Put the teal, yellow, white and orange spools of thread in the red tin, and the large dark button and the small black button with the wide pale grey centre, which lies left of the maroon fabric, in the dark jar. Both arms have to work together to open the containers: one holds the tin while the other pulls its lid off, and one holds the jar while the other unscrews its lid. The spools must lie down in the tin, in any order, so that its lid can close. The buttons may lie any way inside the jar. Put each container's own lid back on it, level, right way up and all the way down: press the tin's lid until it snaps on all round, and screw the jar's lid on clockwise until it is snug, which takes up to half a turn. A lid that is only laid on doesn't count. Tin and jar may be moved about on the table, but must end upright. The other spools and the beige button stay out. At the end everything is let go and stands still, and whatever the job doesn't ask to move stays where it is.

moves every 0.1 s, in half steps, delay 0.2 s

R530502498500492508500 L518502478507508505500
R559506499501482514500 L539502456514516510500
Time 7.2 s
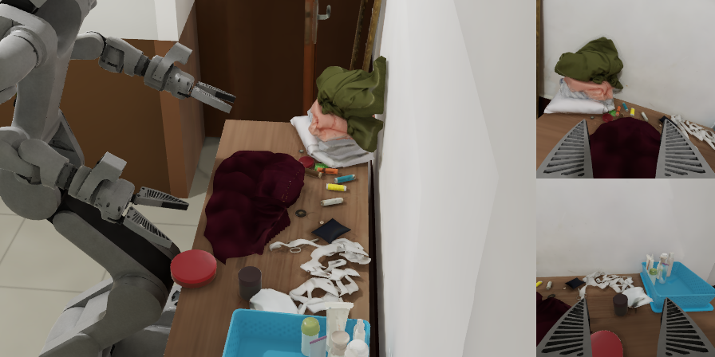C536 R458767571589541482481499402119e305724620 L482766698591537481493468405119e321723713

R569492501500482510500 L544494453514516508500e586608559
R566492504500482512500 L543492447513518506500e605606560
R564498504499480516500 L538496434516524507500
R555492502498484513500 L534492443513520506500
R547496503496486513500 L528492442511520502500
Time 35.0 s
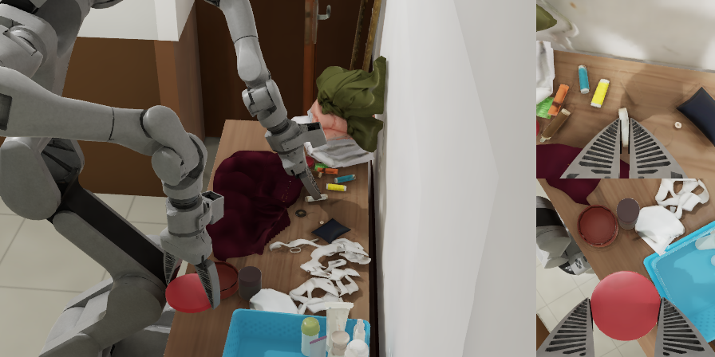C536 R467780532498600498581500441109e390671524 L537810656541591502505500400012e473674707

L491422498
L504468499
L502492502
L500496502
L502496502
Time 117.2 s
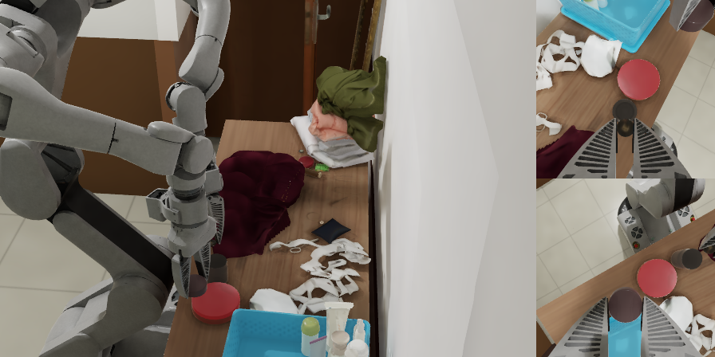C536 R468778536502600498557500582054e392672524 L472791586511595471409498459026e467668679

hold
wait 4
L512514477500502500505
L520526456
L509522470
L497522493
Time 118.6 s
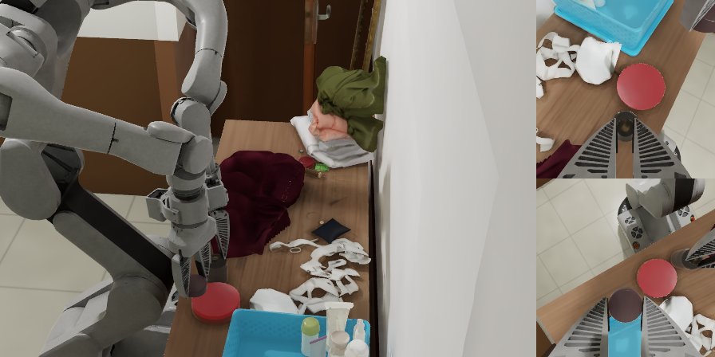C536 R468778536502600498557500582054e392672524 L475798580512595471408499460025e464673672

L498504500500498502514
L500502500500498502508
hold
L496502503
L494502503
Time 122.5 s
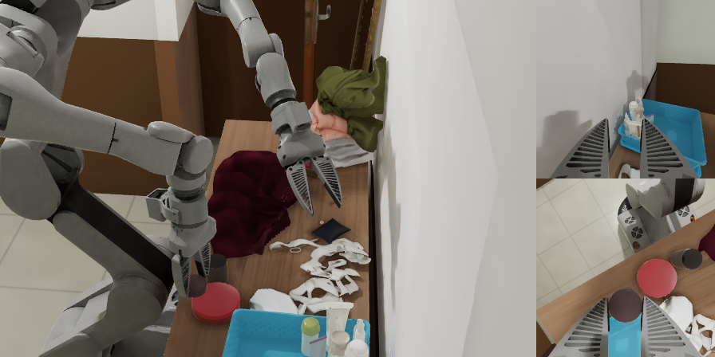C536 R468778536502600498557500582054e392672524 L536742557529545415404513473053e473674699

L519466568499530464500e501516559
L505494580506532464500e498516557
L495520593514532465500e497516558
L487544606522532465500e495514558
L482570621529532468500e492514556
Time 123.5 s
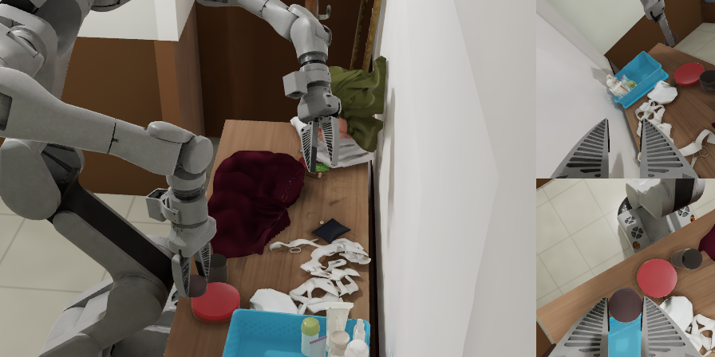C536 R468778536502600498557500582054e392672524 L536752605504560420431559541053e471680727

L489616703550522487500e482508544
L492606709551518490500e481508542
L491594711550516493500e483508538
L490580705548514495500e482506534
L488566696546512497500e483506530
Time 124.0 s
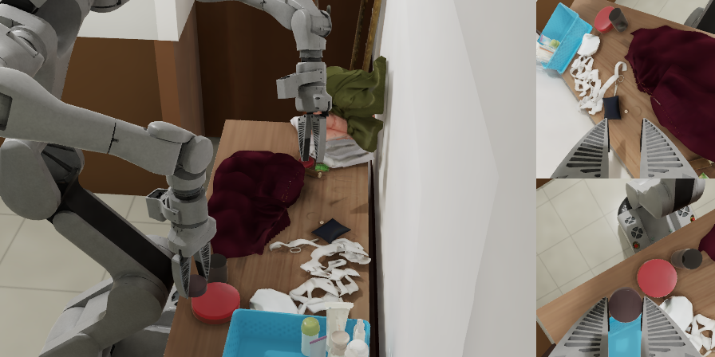C536 R468778536502600498557500582054e392672524 L535780655501589454449540577053e467681738

L489550681542510498500e486506525
L488538663537508501500e488504523
L488526641531506502500e489504518
L489520614527506501500e491504516
L489514583520504500500e492502512
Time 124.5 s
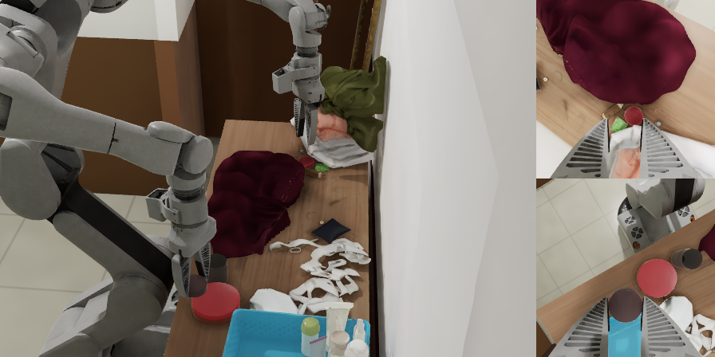C536 R468778536502600498557500582054e392672524 L533793700500599489457510590053e463682744

L491508550513502502500e495502507
L495506525506502501500e498502502
L496506513
L496504509
L498504509
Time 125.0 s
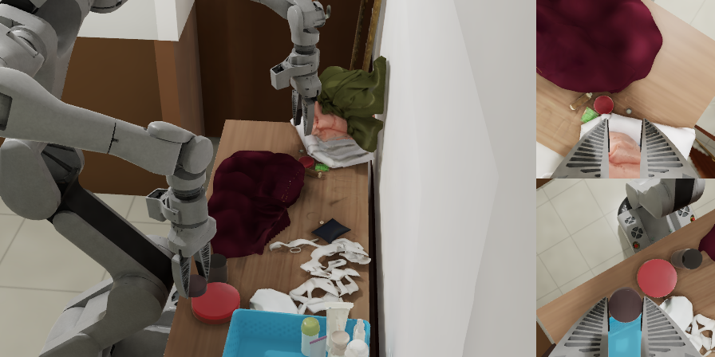C536 R468778536502600498557500582054e392672524 L532794714500600501459499591053e462682746

L500504508
L500504508
L499504504
hold
hold
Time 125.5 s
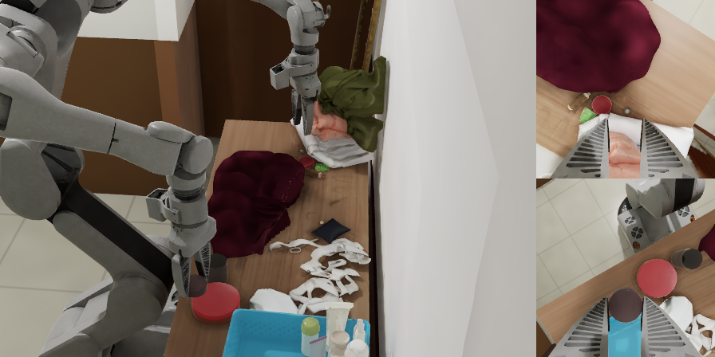C536 R468778536502600498557500582054e392672524 L532795714500600501459499591053e462682746

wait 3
L496526501500508500470
L492546501500514500470
L488542500500512502488
L493534497498506502500e511494484
L498530498e511490482
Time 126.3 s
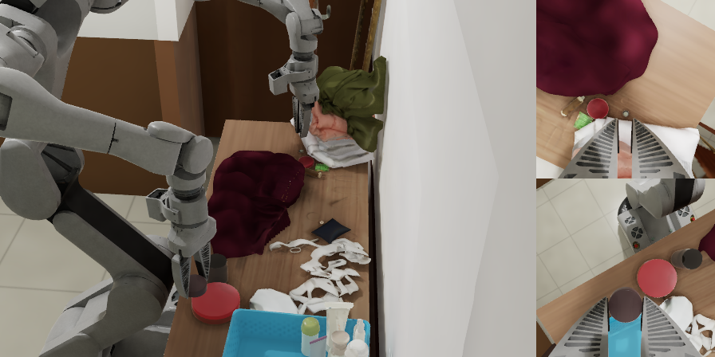C536 R467778536502600498557500582054e392672524 L531800715500600502465498594021e462684745

L513510493
L509510492
L504514497
L500514500
L500512500502502500500
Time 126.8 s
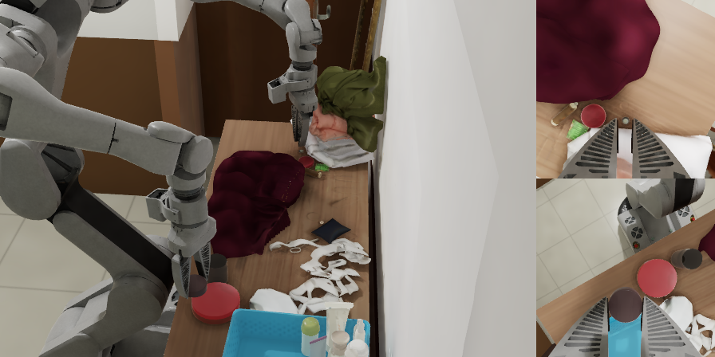C536 R467778536502600498557500582054e392672524 L530807715499600501467499594022e464685742

L500512500e506492491
L500512498e506490489
L513500493
L511496492
L505496495
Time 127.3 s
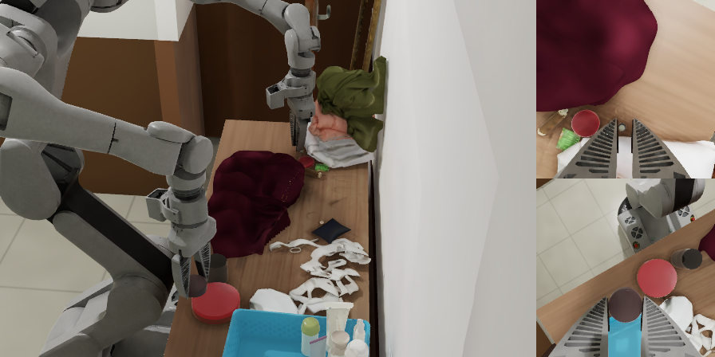C536 R467778536502600498557500582054e392672524 L529812716499600503469497595022e465685740

L504496497
L504496497
L504496497
L506496497
L504498497
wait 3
L500504500
L500510500
L500508500
L498512502
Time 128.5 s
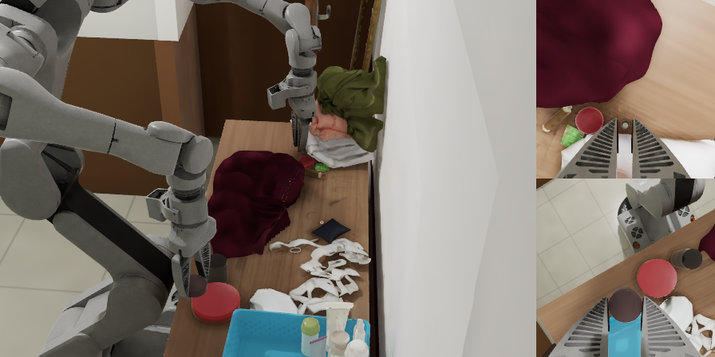C536 R467778536502600498557500582054e392672524 L530811715499600502468498595022e466685740

L498514502
L497514505
L497512505
L497510505
L497510505
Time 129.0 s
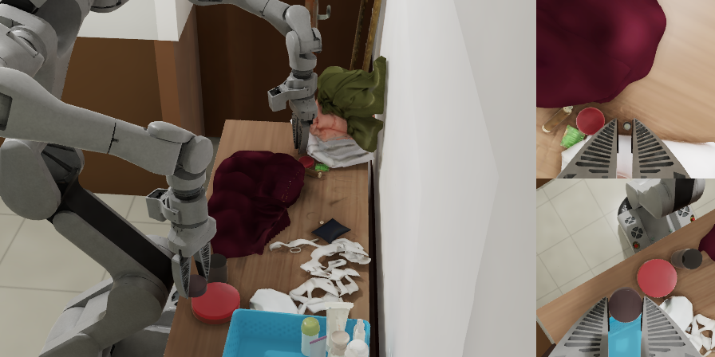C536 R467778536502600498557500582054e392672524 L530813714500600501467499594022e466686739

L499510506
L499510506
L497510505
L497510505
L497508505e503494493
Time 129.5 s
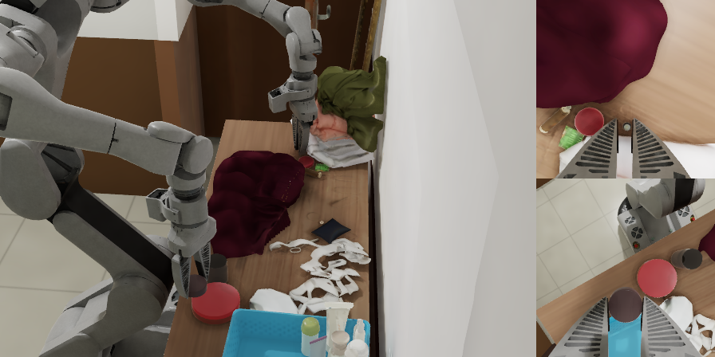C536 R467778536502600498557500582054e392672524 L530814714500600501467499594022e466686739

L497508505e503494495
L500500500500500500500
L500500500
L489502508
L493498507
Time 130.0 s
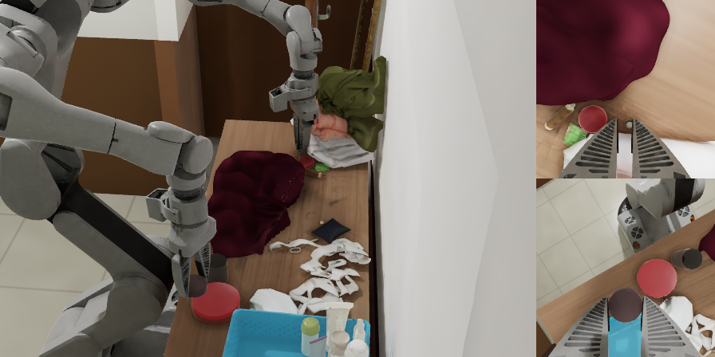C536 R467778536502600498557500582054e392672524 L531813713500600500467500594022e466686739

L499498506
hold
hold
hold
hold
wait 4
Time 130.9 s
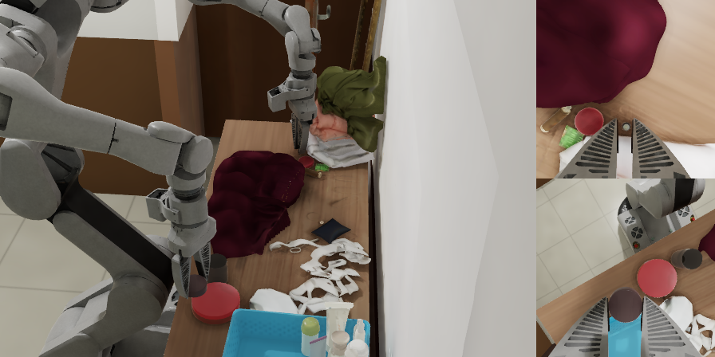C536 R467778536502600498557500582054e392672524 L530813714500600501467499594022e466686740

L498504500502502502500
L496506503
L496506501
L496508501
L496508501
L494508501
L494508501
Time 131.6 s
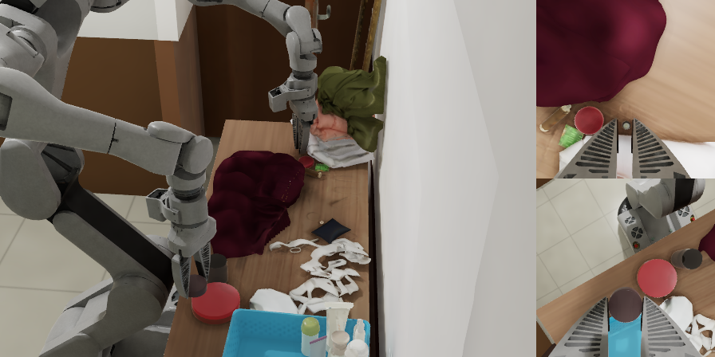C536 R467778536502600498557500582054e392672524 L531813715500600502467498594022e466686739

L496508501
L496508501e504496491
L496508501
L500500500
L500500500
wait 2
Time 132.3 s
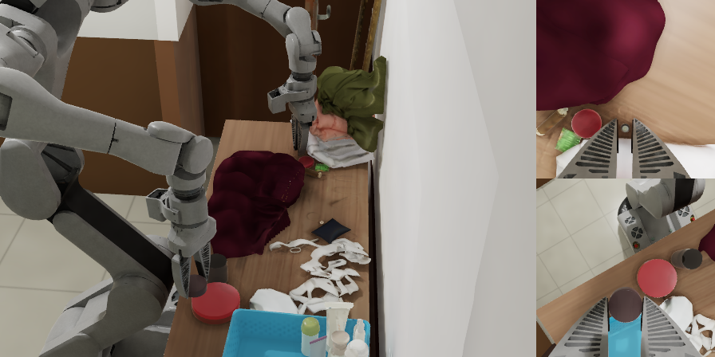C536 R467778536502600498557500582054e392672524 L530815715499600502468498595022e467685738

hold
L500502500
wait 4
L500502500500500500495
L500502500500500500495
L500502500500500500495
L500502502500500500495
L500502502500500500495
L498502500500500500495
L498502500500500500495
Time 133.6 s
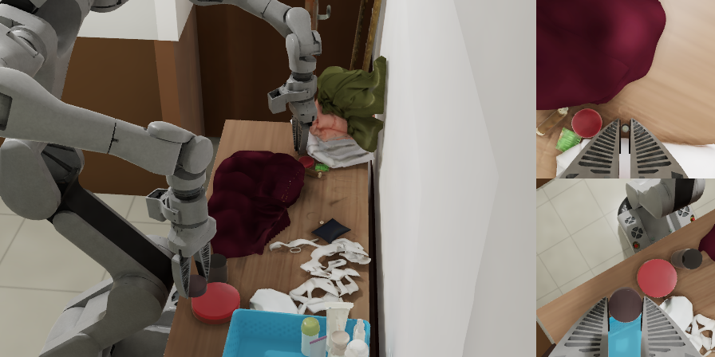C536 R467778536502600498557500582054e392672524 L530815715499600502468498595014e467685737

hold
L500500500500500500509
hold
hold
hold
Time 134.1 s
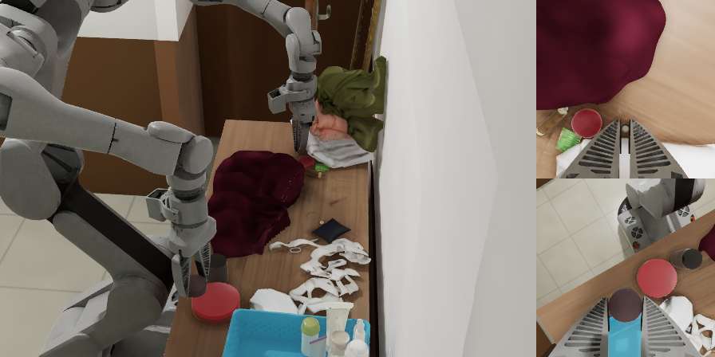C536 R467778536502600498557500582054e392672524 L530815715499600502468498595013e467685737

hold
L500496500
L500490500
L500466500
L500446500
L504426497
L506414497
L507410497
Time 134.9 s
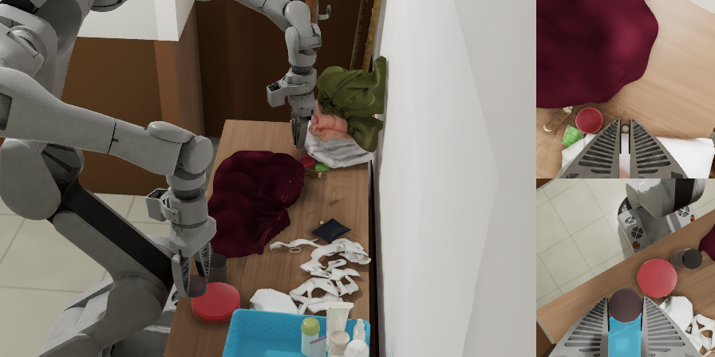C536 R467778536502600498557500582054e392672524 L529808715499600503468497595013e465682740

L506410497
L505444495e493458503
L505478495e499474496
L510484490
L504492491
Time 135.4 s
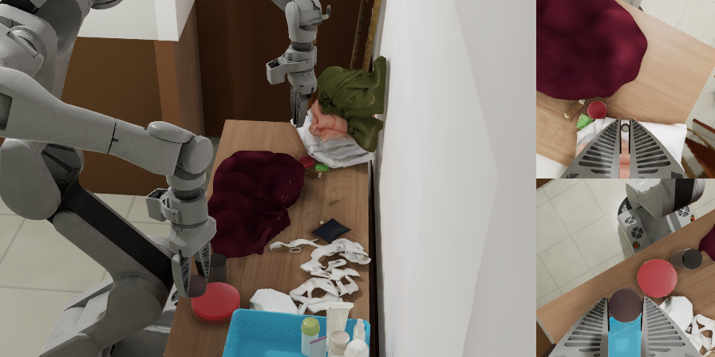C536 R467778536502600498557500582054e392672524 L529792716498600503468497595013e463673743

L503496493
L502496491
L501496494
hold
hold
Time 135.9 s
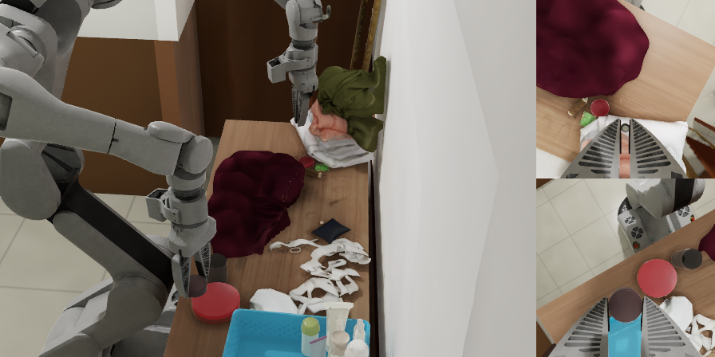C536 R467778536502600498557500582054e392672524 L530791715499600502468498595013e463672743

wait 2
L504500487498498498500e500500500
L509496450491496498500e504498491
L514488400482494499500e512496477
L517480350475490499500e519494462
L518472314471486499500e523490449
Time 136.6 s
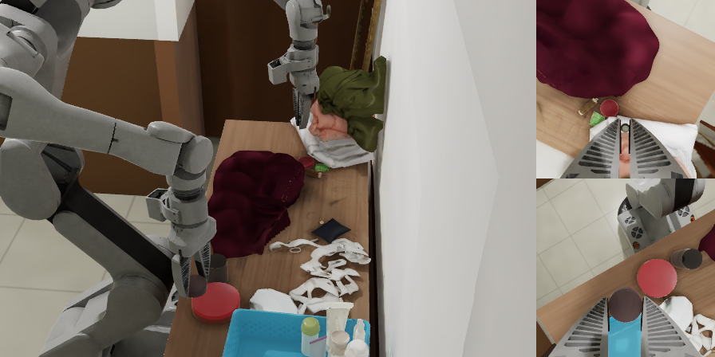C536 R467778536502600498557500582054e392672524 L531790707500600497466503594013e463671741

L512462282468484502500e527488438
L503456263464482505500e527488428
L489454256465478509500e524486420
L476454260470474514500e520486413
L459462272475472517500e515484406
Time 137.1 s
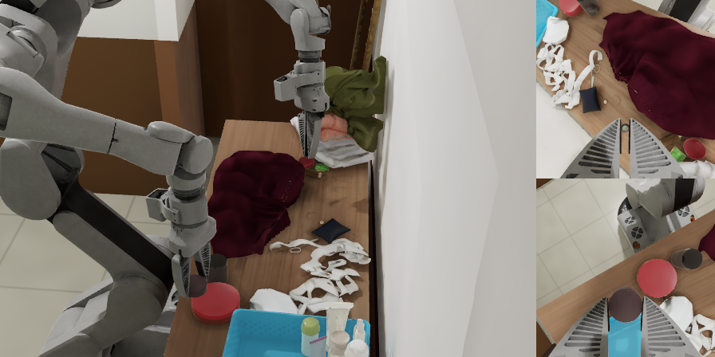C536 R467778536502600498557500582054e392672524 L533780654500594466451529582013e469669728

L443474291481472520500e508484403
L427490318490472522500e502484402
L414510347498472523500e494484403
L402530380506472521500e488486405
L392544412514474522500e483486410
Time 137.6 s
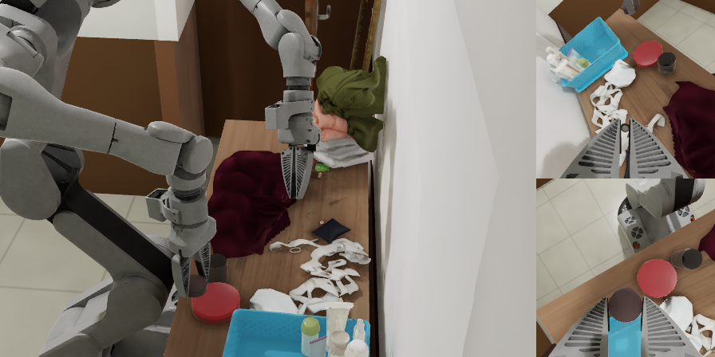C536 R467778536502600498557500582054e392672524 L520772600496585448425532558013e471665705

L388554444520478521500e478490415
L389558472523482516500e475492423
L393558496525486512500e475492433
L405554512526488509500e475494442
L422544521524492508500e479498451
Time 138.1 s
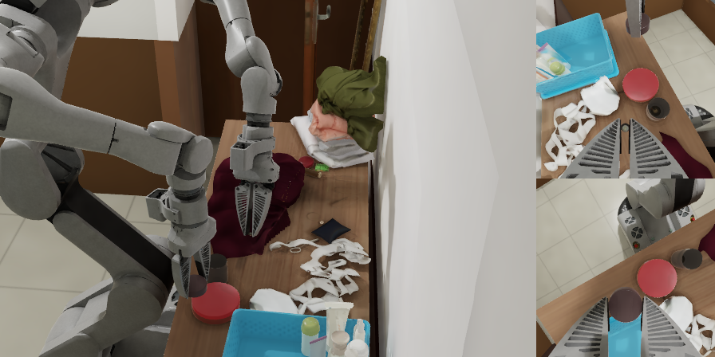C536 R467778536502600498557500582054e392672524 L493784583490590458409510541013e467662684

L443534521517496505500e483500464
L466520514511498502500e490500479
L487508507e496500491
L496502503
hold
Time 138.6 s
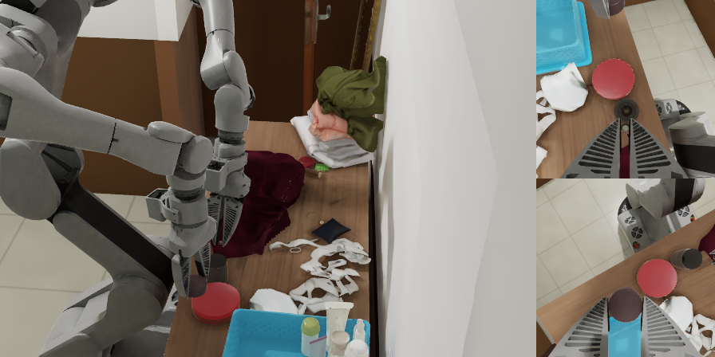C536 R467778536502600498557500582054e392672524 L478792586487595471407499536013e463662674

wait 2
L492518477500500500490
L481532455
L479530463
L487526486
L498526498
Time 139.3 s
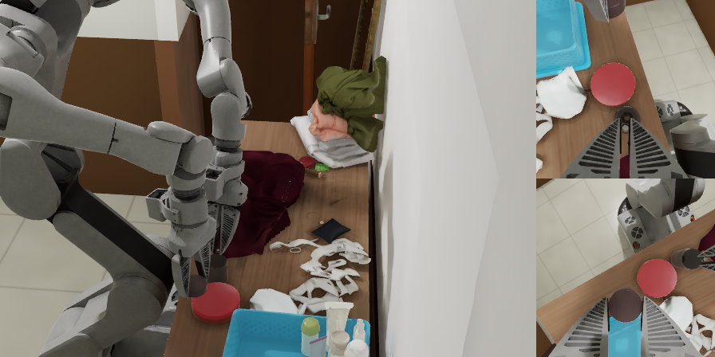C536 R467778536502600498557500582054e392672524 L476795581488595471407499536013e461665670

L500524500502500500504
L502518500
L500512500
L500508502e508512509
L502506500500502498514e508510509
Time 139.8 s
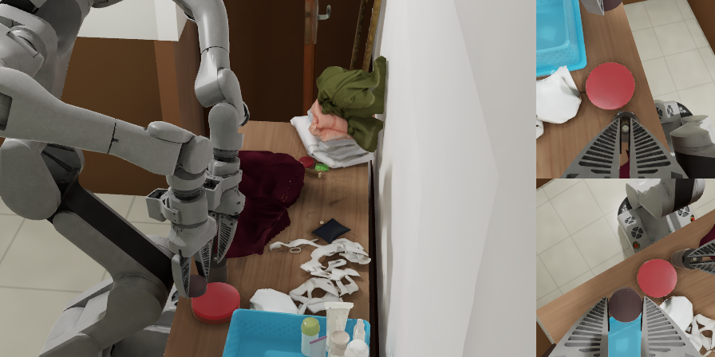C536 R467778536502600498557500582054e392672524 L475799580487595472407498536013e460668667

L499508506500500500506
L501506506
L503504504
hold
hold
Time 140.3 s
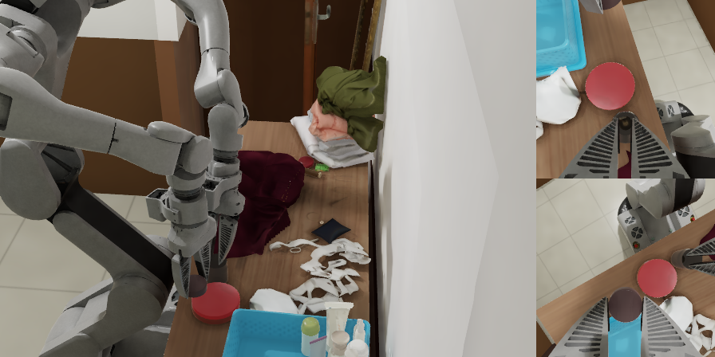C536 R467778536502600498557500582054e392672524 L475800580488595471407499536019e461669668

hold
L500488500
L500474500
L502456500500500500537
L500444500500500500537
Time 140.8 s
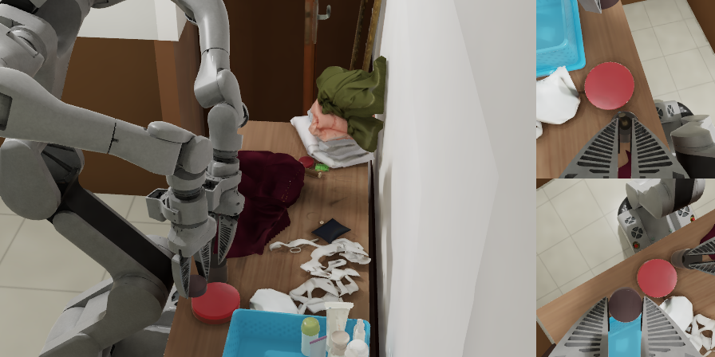C536 R467778536502600498557500582054e392672524 L475799580488595471407499537018e462669669

L500462500500500500519
L500484502
L496496503
L496496503
L498496500
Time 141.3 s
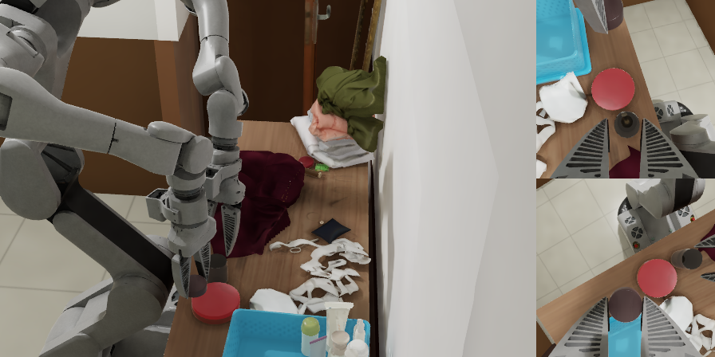C536 R467778536502600498557500582054e392672524 L475791580488595471407500537053e461664670

L498496500
hold
hold
hold
hold
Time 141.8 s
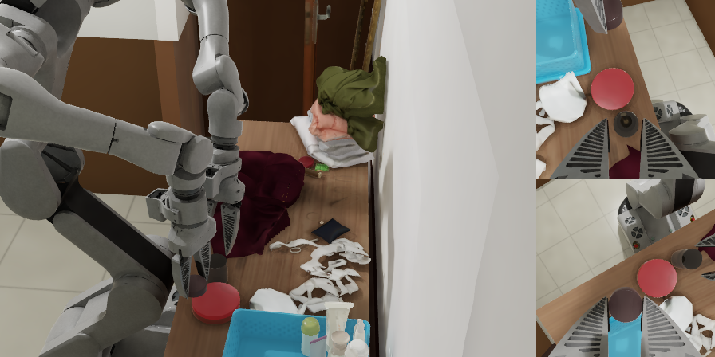C536 R467778536502600498557500582054e392672524 L475791580488595471407499537054e462664672

L494500509488488500521
L488502521477478498521
L490508534473474499511
L487508531471476499500
L486508523469476500500
L486508521470474502500
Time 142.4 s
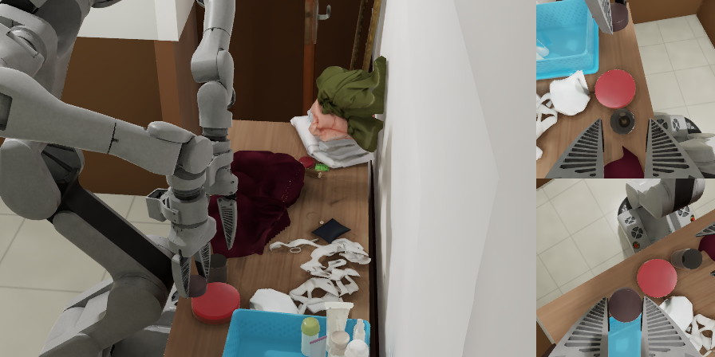C536 R467778536502600498557500582054e392672524 L473791584495590456403506523073e469666688

L486512521470474502500
L485512519470474502500
L487512517469474500500
L486514515469474500500
L486518513470474502500
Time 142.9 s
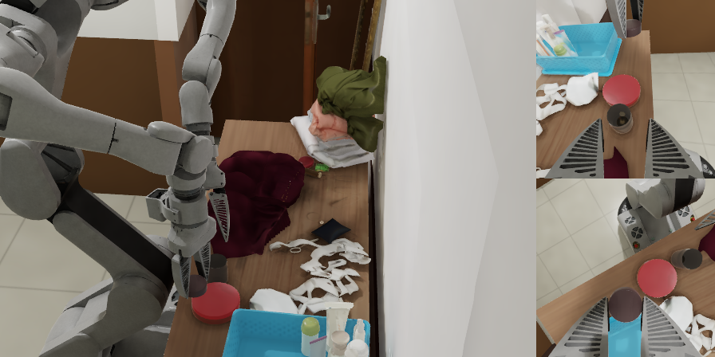C536 R467778536502600498557500582054e392672524 L470793589509575434401511499073e473681712

L488518512470474502500
L488522512469474500500
L488524510469474500500
L487530508470474502500
L489536508472474501500
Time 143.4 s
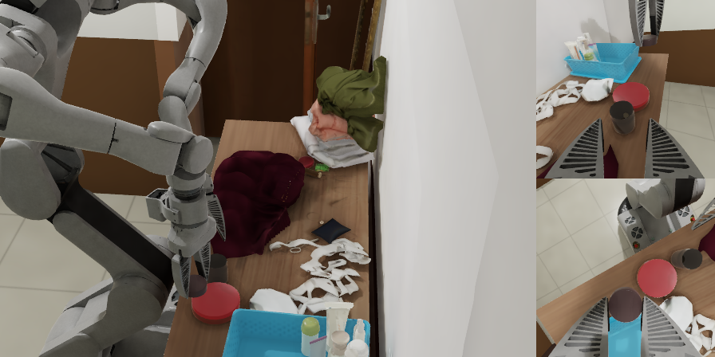C536 R467778536502600498557500582054e392672524 L468798592527555421404509474073e469703725

L491536504480480502500
L489532498487488505500
L495520493490492502500
L497514494492494500500
L497510494492496500500
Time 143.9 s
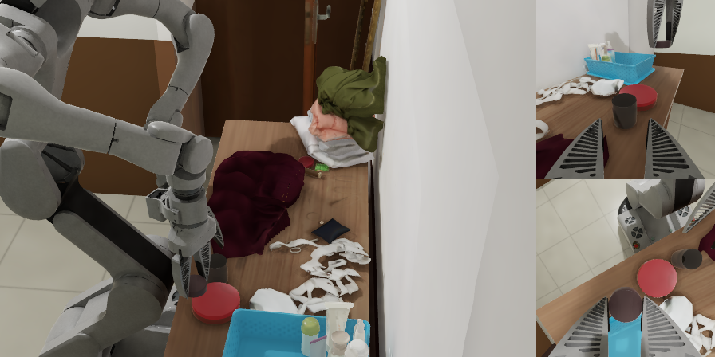C536 R467778536502600498557500582054e392672524 L468805592540540418410503457073e461722725

L499508494494496499500
L499508494494496499500
L499508494494496499500e478530502
L497506496494496499500e479528506
L490510502
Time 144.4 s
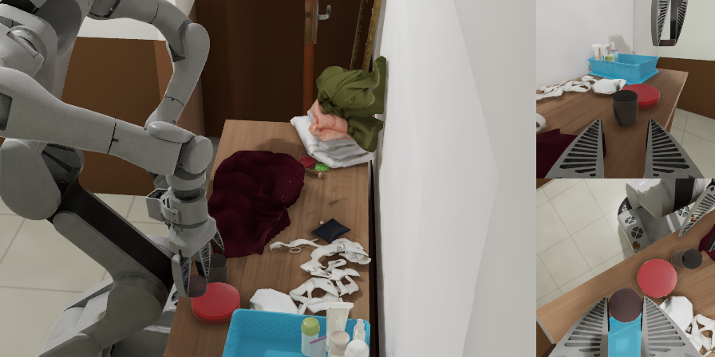C536 R467778536502600498557500582054e392672524 L469808591544536417411501454074e458728724

L494502501
L498496498
L497494496
L497494496
L498496498
hold
